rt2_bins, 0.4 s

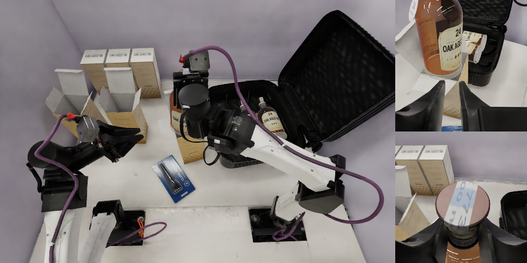R 297 34 443, 98 19 -8, 18 -98 -8, 33. L 176 170 377, 53 -84 10, -85 -53 -1, 18. Camera -108 10 852, 52 -2 -85, -1 -100 1

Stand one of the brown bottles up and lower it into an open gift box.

0 127 128 128 128 127 127 255 128 128 128 128 128 128 206
